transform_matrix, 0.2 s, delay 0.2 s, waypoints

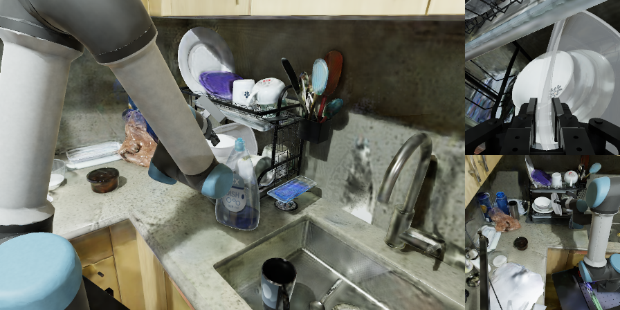R 556 301 231, 75 50 -44, 22 -80 -55, 13. Camera -8 -398 552, 63 66 -41, 73 -68 3
matrix: 0.629 0.216 0.747 0.556 -0.320 -0.803 0.502 0.301 0.708 -0.555 -0.436 0.231; gripper: 0.013

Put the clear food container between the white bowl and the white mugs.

matrix: 0.631 0.214 0.745 0.601 -0.353 -0.776 0.522 0.283 0.690 -0.593 -0.415 0.219; gripper: 0.000
